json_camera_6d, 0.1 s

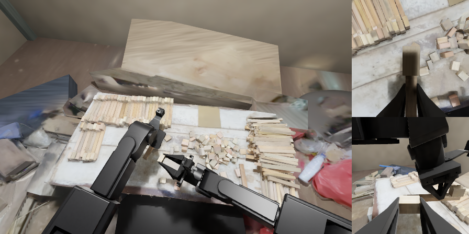R -42 150 547, -89 -39 24, 46 -75 47, 29. L -81 84 642, 14 21 97, 90 38 -21, 15. Base. Camera 756, 1 -51 -86
{"right": {"position": [-0.042, 0.150, 0.547], "rotation": [0.002, -0.525, -0.851, 0.462, -0.754, 0.467], "gripper": 0.029}, "left": {"position": [-0.081, 0.084, 0.642], "rotation": [0.410, -0.902, 0.134, 0.901, 0.378, -0.214], "gripper": 0.015}, "base": [0.000, 0.000, 0.000]}

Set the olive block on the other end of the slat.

{"right": {"position": [-0.068, 0.142, 0.553], "rotation": [0.021, -0.502, -0.865, 0.444, -0.770, 0.458], "gripper": 0.000}, "left": {"position": [-0.081, 0.084, 0.642], "rotation": [0.410, -0.902, 0.134, 0.901, 0.378, -0.215], "gripper": 0.000}, "base": [0.000, 0.000, 0.000]}
